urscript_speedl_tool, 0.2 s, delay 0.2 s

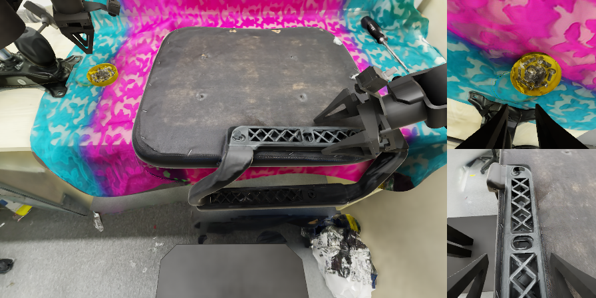R 190 312 215, -76 65 2, 4 1 100, 69. L -361 310 499, -16 99 -2, 41 5 -91, 30. Base. Camera 399, -1 86 51, 100 1 0

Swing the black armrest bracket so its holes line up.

speedl(in_tool([0.002, -0.001, -0.001, 0.00, 0.00, 0.00]), a=5) # right
rq_move(75) # right
speedl(in_tool([0.000, 0.000, 0.000, 0.00, 0.00, 0.00]), a=5) # left
rq_move(179) # left
set_base([0.017, 0.006, 0.00])
